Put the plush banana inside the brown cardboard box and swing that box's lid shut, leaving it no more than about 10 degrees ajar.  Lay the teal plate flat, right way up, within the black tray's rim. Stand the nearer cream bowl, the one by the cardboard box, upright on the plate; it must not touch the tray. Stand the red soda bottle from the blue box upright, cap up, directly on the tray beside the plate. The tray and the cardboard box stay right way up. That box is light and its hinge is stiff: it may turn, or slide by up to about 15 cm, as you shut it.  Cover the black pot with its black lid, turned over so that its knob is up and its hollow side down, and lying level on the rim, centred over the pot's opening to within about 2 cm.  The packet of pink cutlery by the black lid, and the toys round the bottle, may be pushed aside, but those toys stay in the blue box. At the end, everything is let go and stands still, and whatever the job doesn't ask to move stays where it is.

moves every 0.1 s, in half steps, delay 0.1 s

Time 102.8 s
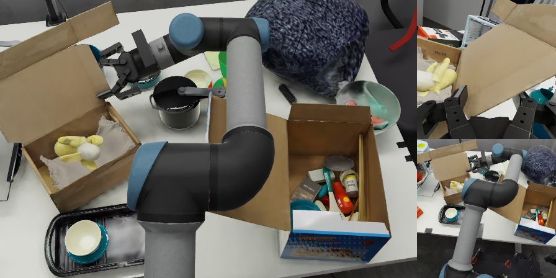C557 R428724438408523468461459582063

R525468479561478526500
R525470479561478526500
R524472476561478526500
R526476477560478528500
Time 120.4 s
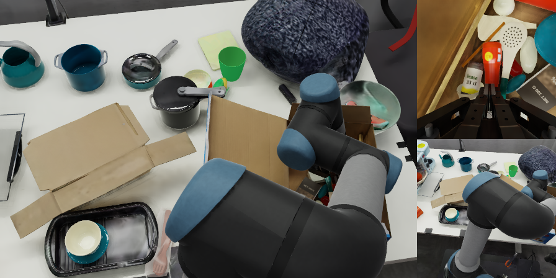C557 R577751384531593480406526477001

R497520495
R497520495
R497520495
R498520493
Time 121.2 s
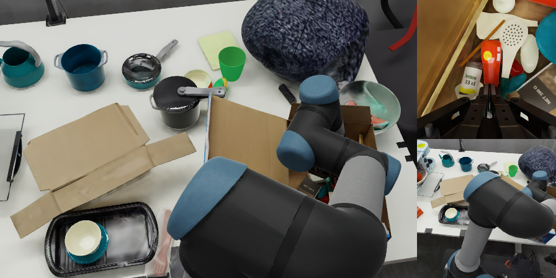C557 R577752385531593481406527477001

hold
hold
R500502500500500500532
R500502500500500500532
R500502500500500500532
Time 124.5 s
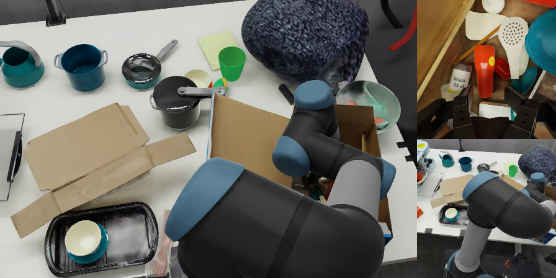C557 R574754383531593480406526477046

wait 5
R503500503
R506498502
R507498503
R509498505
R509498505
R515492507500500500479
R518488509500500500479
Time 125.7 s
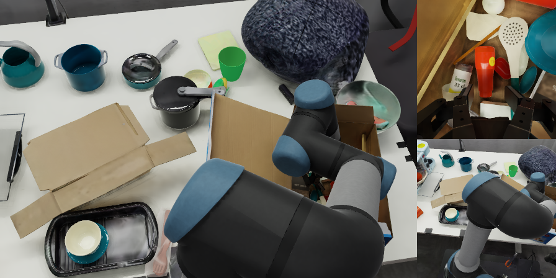C557 R575754383531593481406527477046

R518490509500500500479
R515492507
R511496506500500500486
R507498503
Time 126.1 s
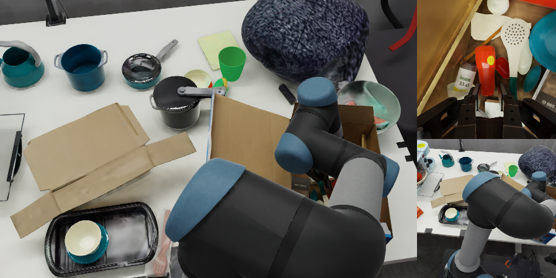C557 R576752384531593481406527477025

R507500503
R506500502
R506500502
R503502503
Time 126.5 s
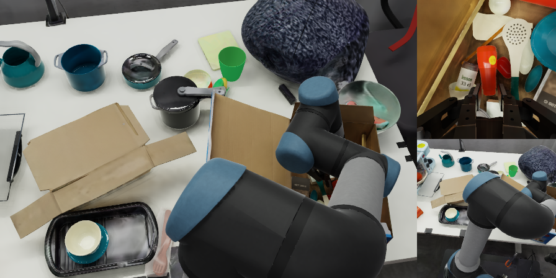C557 R576752384531593481406527477025

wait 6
R498502499
hold
R500504497
R500508497
R501508496
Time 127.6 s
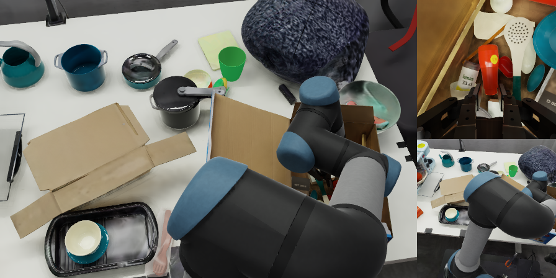C557 R577753384531593481406527477025

R501510496
R501510496
R501510496
R501512496
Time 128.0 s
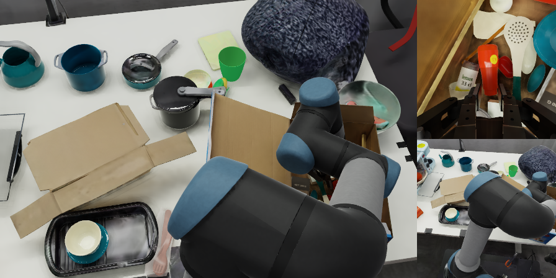C557 R577753384531593481406527477025

R502510494
R502512494
R504510495
R504512495
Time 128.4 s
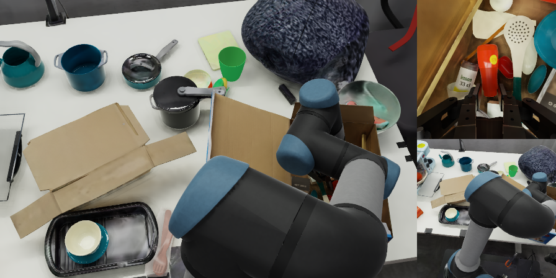C557 R577754384531593481406527477025

R504512495
R502512494
R502512494
R502512494
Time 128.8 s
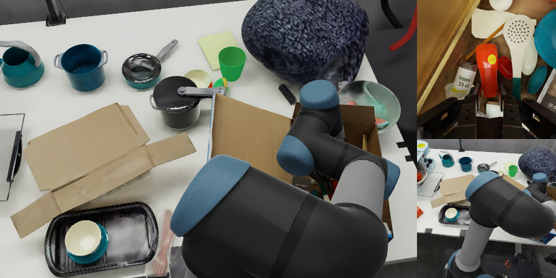C557 R578755384531593481406527477025

R502510494
R502510494
R500500500
hold
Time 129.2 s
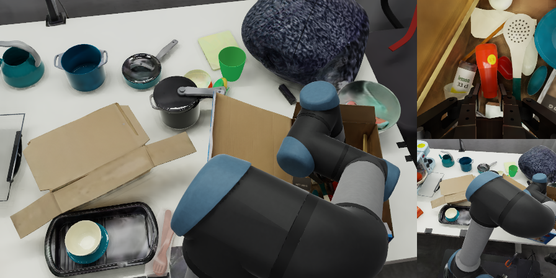C557 R578755384531593481406527477025

R498498499
hold
hold
hold
hold
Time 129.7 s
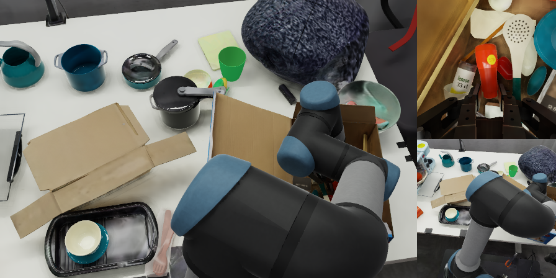C557 R578755384531593481406527477025

R499500502
R500502503
R499504504
R499506504
R499506504
R497506503
R499506502
R499506502
R499506502
R499506502
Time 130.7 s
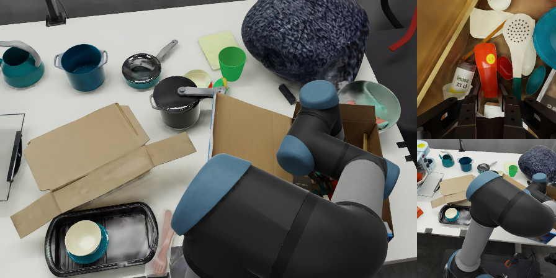C557 R577756384531593480406527477025

R499504502
R500504500
R500504500
R500504500
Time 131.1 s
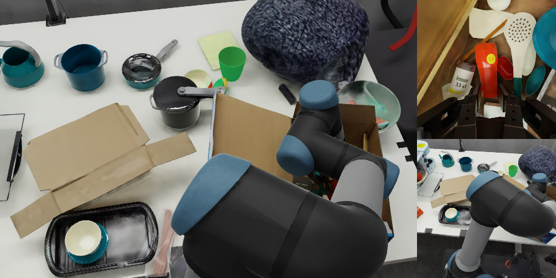C557 R577756384531593480406527477025

R500502500
R500500500
R499498502
R499498502
R499498502501500498475
R500498500503500500475
R500498500503500500475
hold
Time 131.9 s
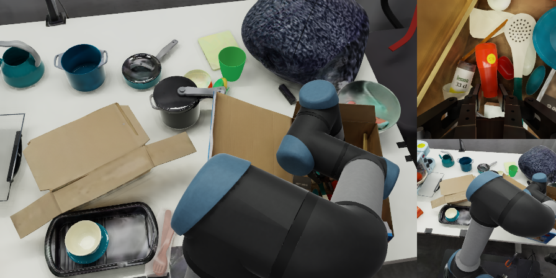C557 R577755384531593481406527478020

R498500499500500500481
R498500499500500500481
R500500497500500500481
hold
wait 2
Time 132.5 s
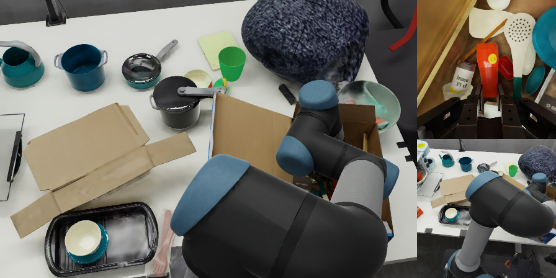C557 R577755384531593481406527478019

hold
R487454510
R474408520
R462364528
R454334535
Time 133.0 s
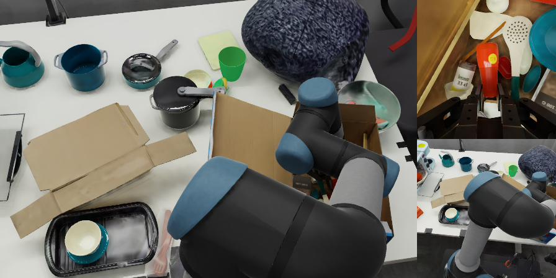C557 R575750385531593481406527478019

R463364530
R464354522
R466346516
R469328506
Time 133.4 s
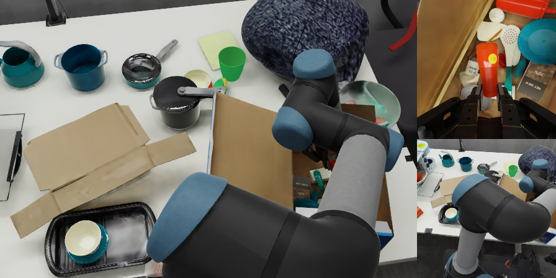C557 R571732388531593481406527478019

R477360502
R478352495
R480344489
R480326484
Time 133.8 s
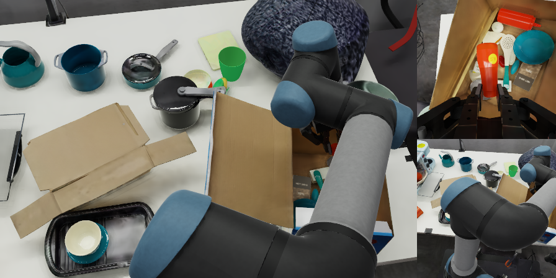C557 R568715388531593481406527478019

R486358486
R485350483
R484342482
R486374486
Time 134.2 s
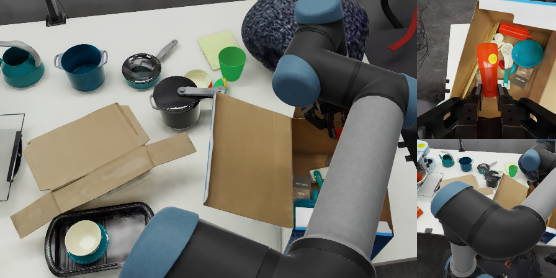C557 R566697385531593481406527478019

R489406491
R494442495
R496468499
R497482500
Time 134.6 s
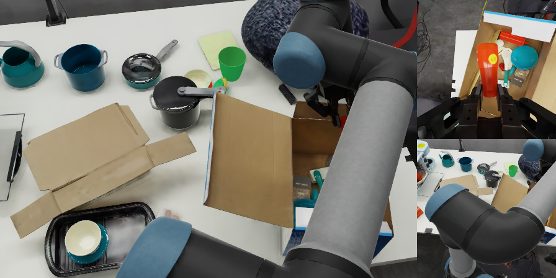C557 R565687384531593481406527478019

R499488502
R499492502
R499494502
R499498502
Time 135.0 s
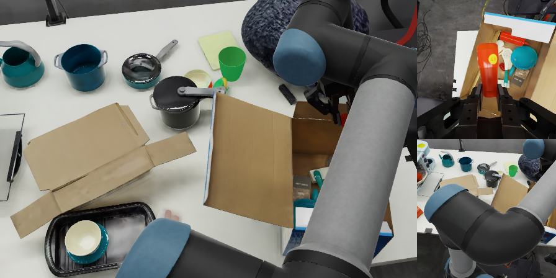C557 R565685384531593481406527478019

hold
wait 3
R496502502500498500490
R481502505504492501490
R455502508512486502490
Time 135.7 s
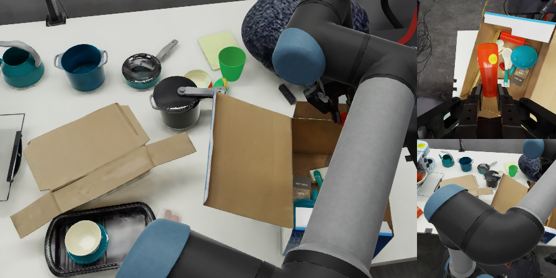C557 R565685384532593482406527477019

R423502510519476502490
R392500510529464503490
R359500509536454503490
R330498504543444501490
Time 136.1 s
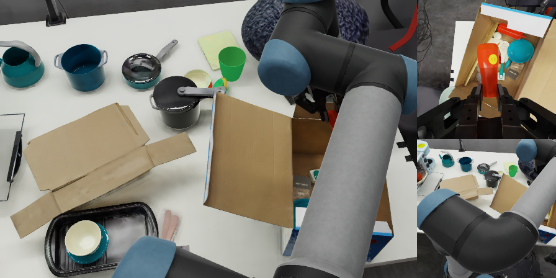C557 R555684386532595494409529470019

R304496494550434502490
R283496479554426500490
R268494462558420501490
R258492443561414498490
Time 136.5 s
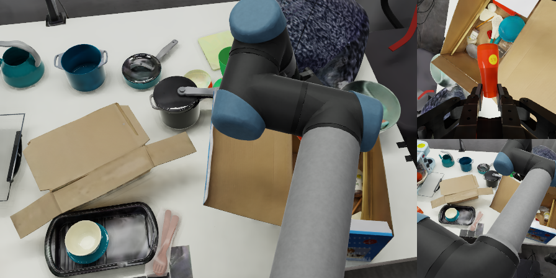C557 R531683385529593522420537453019

R253492421565410496490
R311496432549430496490
R315496415551430495490
R317498399552428493490
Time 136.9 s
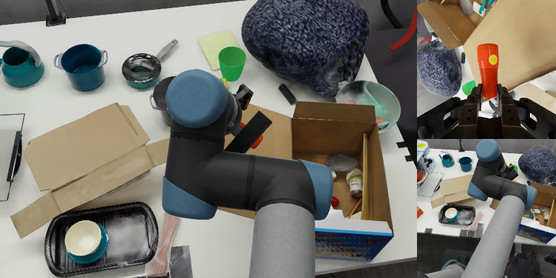C557 R504682378518583552438551440019

R311498378558424492490
R309500358562420491490
R319504346563422489490
R338506341558428488490
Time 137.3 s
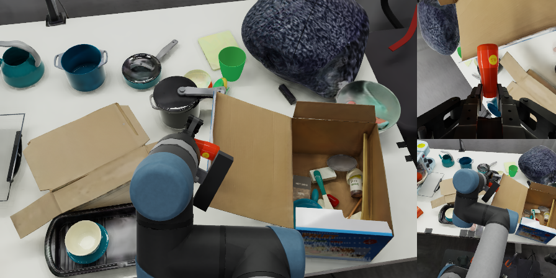C557 R485681366503570571457565438019

R361510347556436488490
R387510360547446489490
R412512383540456491490
R438512411528468494490
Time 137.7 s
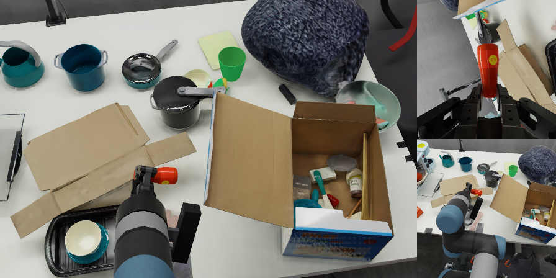C557 R465681346482550585478582447019

R462510441518480497490
R479508465510488498490
R489508481504494498490
R495506491
